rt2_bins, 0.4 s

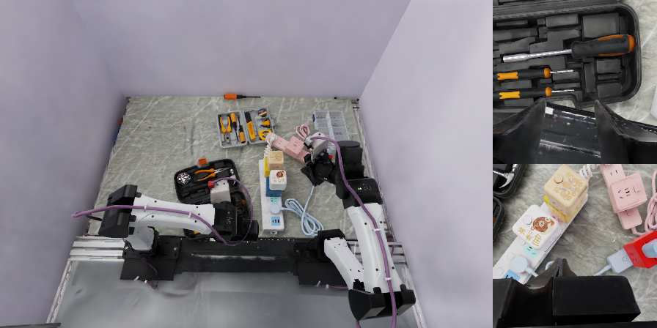R 214 -215 238, 63 53 -57, 65 -76 1, 0. L 91 49 125, 66 14 -73, 21 -98 0, 50. Camera -192 -40 976, 50 1 -87, 2 -100 0

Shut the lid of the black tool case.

0 109 154 135 130 123 141 255 129 164 121 130 125 135 154
